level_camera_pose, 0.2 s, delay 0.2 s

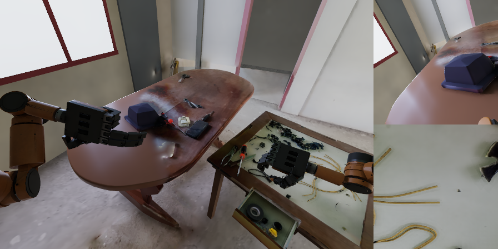R 425 683 506, 3 99 15, 33 13 -94, 41, tips -95 -76 147, -105 -125 148, -72 -132 148, -37 -90 41, -19 -109 35. L -307 434 544, 2 53 85, 95 -27 15, 151, tips -94 46 167, -183 208 115, -160 232 110, -37 91 42, -19 109 35. Base. Camera 739, 1 60 80, 100 -1 0
R606671377503599515533513406041t500500500i500500500m500500500r500500500l500500500 L423609386502553585595473515151t500500500i500500500m500500500r500500500l500500500 B500500500

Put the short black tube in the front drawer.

R588673333492599509573512433040
